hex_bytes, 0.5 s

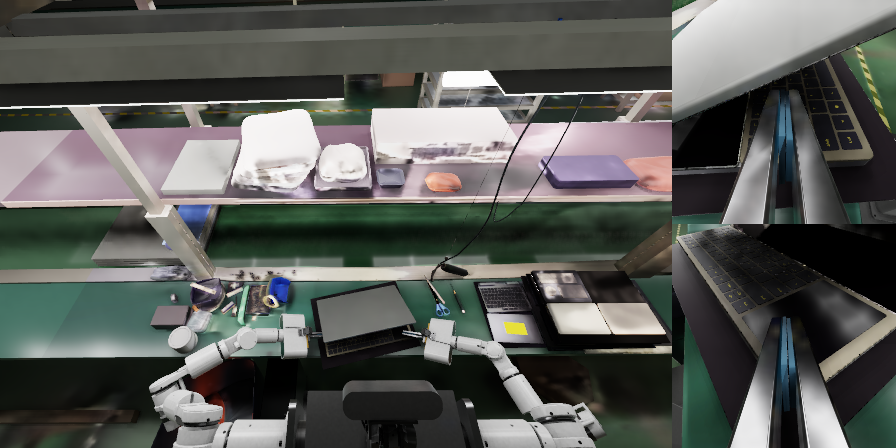R 252 1220 429, -84 43 34, 37 0 93, 0. L -70 1189 416, 90 41 14, 16 1 -99, 0. Camera 1251, -2 77 64, 100 3 0

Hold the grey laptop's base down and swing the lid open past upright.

80C7FE7FE7FD80F7FCFFF8187FD82A800800800FFF
